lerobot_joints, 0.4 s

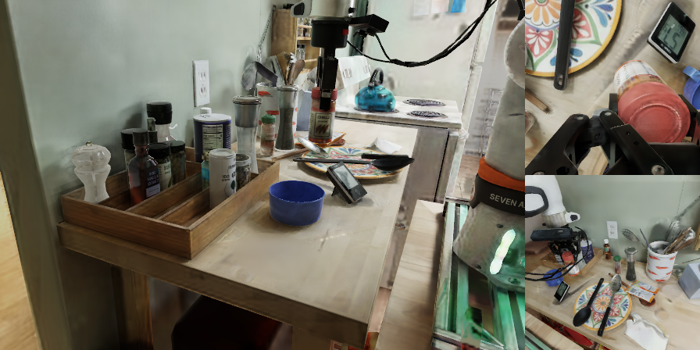R joints -10 -27 -5 -155 -2 129 -41, 360 -101 190, -1 0 -100, -42 91 0, 55. Camera 109 654 312, 43 -83 -35, -88 -47 3
{"j1.pos": -10.5, "j2.pos": -27.1, "j3.pos": -5.4, "j4.pos": -154.9, "j5.pos": -1.7, "j6.pos": 129.1, "j7.pos": -40.6, "grip.pos": 63}

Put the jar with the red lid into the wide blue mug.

{"j1.pos": -1.0, "j2.pos": -32.4, "j3.pos": 6.7, "j4.pos": -161.6, "j5.pos": 5.7, "j6.pos": 131.1, "j7.pos": -24.1, "grip.pos": 17}
